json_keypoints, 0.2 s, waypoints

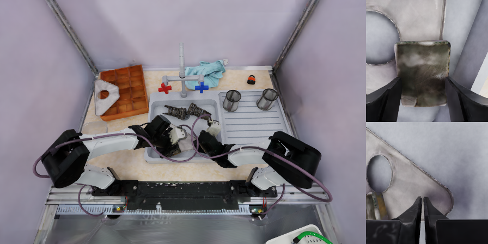R 218 -61 31, 73 34 -60, 0 -87 -49, 5. L 180 68 38, 14 -52 -84, -95 -32 4, 56. Camera -128 -28 855, 49 3 -87, 1 -100 -3
{"right": {"points": [130.7, -102.3, 102.6, 217.8, -50.3, 37.2, 217.9, -72.1, 24.8]}, "left": {"points": [163.6, 130.1, 139.1, 144.0, 55.8, 39.4, 216.1, 79.9, 36.3]}}

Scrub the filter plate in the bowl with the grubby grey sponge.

{"right": {"points": [119.6, -116.9, 88.4, 203.8, -67.4, 17.5, 203.6, -90.9, 5.8]}, "left": {"points": [170.1, 114.2, 141.9, 162.7, 39.3, 42.8, 224.0, 62.7, 42.3]}}
